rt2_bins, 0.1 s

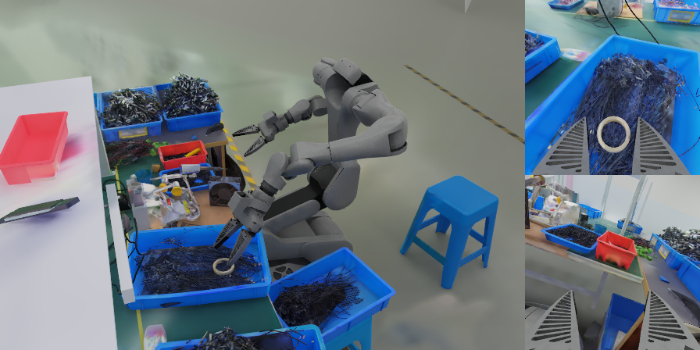R 357 -266 33, 92 -2 -38, 11 -94 32, 119. L 634 438 83, 64 14 -76, 21 -98 0, 81. Camera 886 1480 1111, -28 -77 -56, -94 34 0

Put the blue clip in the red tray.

0 128 128 128 128 128 128 3 128 128 130 128 128 128 82
